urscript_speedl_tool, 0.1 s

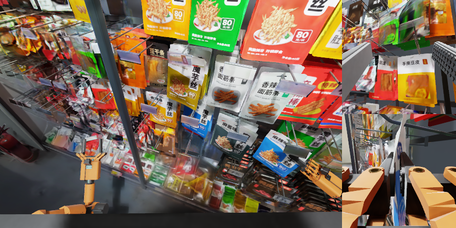R 557 654 379, -68 -18 71, 72 0 69, 4. L -389 671 481, -1 -59 81, 100 0 2, 72. Base. Camera 763, 0 71 70, 100 0 0

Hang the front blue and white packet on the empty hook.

speedl(in_tool([0.000, 0.000, 0.000, 0.00, 0.00, 0.00]), a=5) # right
rq_move(116) # right
speedl(in_tool([0.000, 0.000, 0.000, 0.00, 0.00, 0.00]), a=5) # left
rq_move(0) # left
set_base([0.000, 0.000, 0.00])
